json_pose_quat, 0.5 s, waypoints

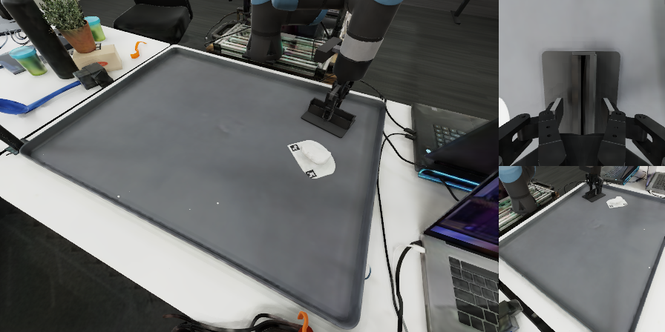R 299 331 38, 0 0 -100, -97 24 0, 46. Camera 836 313 412, -54 -24 -81, -42 91 2
{"arm": {"position": [0.299, 0.331, 0.038], "rotation": [0.000, 0.615, -0.789, 0.003], "gripper": 0.046}}

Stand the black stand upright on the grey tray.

{"arm": {"position": [0.298, 0.331, 0.034], "gripper": 0.004}}
